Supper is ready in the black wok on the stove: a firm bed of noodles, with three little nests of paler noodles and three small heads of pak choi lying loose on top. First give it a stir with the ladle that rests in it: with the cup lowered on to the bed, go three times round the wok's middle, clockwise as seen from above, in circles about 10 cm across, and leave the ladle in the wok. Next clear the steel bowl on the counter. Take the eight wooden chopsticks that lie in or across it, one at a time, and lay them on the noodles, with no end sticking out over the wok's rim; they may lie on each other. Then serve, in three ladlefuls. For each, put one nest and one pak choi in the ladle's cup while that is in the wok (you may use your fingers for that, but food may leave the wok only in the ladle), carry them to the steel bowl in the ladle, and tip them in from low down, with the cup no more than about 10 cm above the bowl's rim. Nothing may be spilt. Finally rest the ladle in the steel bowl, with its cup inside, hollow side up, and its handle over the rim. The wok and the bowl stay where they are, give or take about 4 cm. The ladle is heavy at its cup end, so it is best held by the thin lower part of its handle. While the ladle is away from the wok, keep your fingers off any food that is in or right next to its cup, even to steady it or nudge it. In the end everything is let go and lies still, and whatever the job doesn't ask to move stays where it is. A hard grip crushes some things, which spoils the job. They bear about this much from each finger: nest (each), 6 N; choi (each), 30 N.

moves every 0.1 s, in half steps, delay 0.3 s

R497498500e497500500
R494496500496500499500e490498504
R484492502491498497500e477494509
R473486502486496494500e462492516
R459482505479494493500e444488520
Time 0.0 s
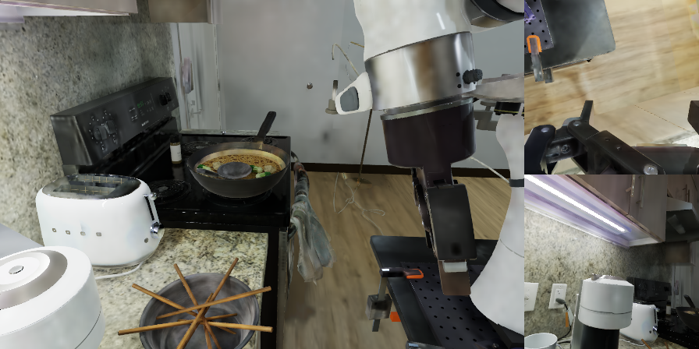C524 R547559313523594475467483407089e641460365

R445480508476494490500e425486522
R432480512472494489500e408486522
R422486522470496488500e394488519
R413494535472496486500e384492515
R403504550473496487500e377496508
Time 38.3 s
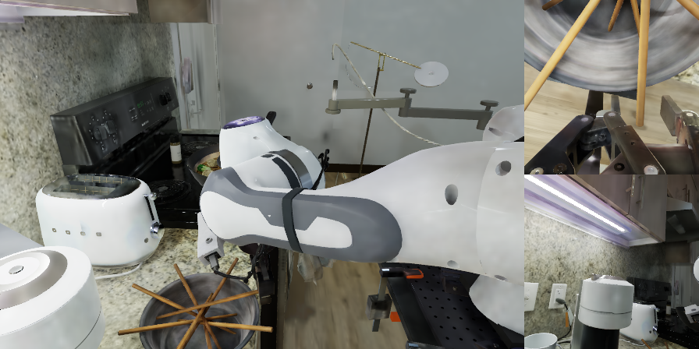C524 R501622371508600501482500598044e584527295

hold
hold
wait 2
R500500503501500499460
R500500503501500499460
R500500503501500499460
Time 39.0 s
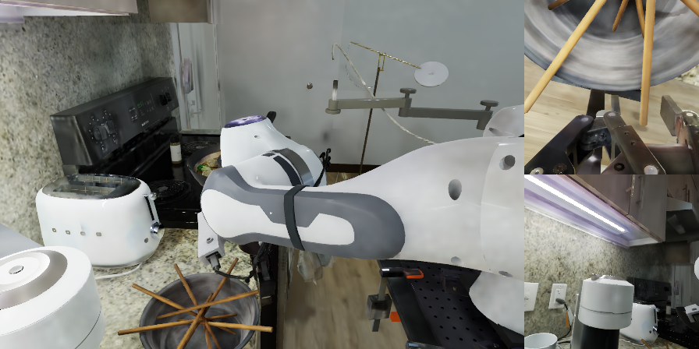C524 R501622371508600501481501598044e584526295

R500500503501500499469
R500500503501500499479
R500500503501500499489
R500500503501500499493
R500500503501500499493
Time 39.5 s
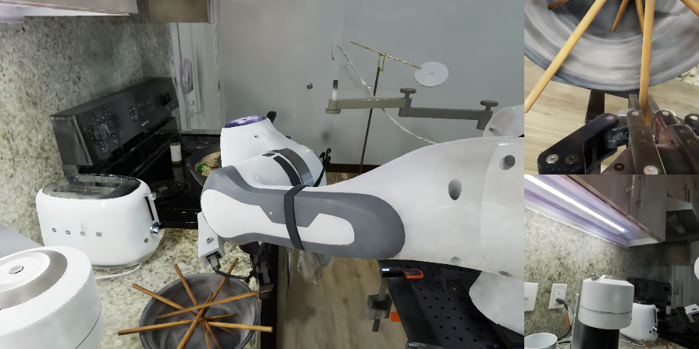C524 R501622371508600501481501598007e584526295

R500500503501500499493
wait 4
R497452503499502507493
R497402503499502516493
R499360510497506523493
R507338507493508527493
R517340514492512520493
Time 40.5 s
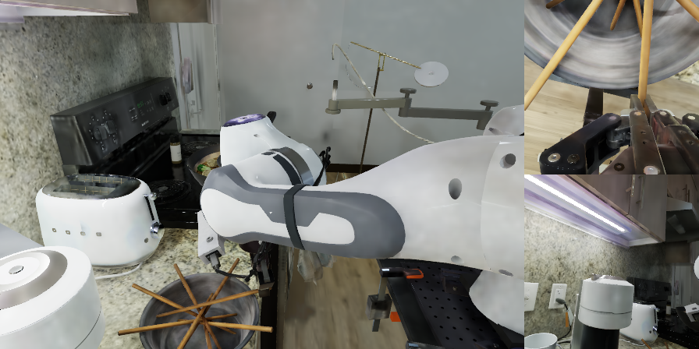C524 R500618373506600503481499598007e585525294

R521346521490514513493
R521354532490518504493
R514358539492522500493
R510378555493522499493
R502396569493522499493
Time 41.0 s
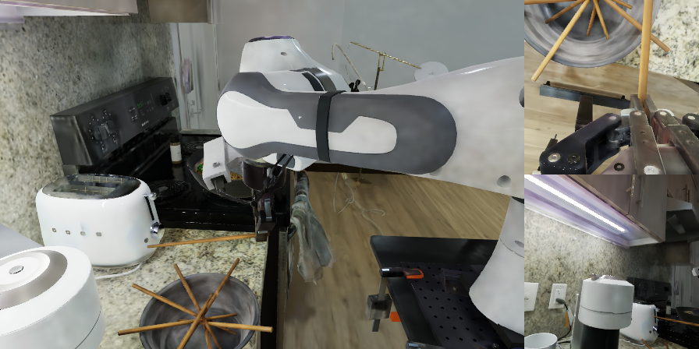C524 R500590379495600506487493599007e590519293

R499430578493520499493
R498456582493518499493
R498474579493516499493
R496482575493514499493
R496484575493512499493
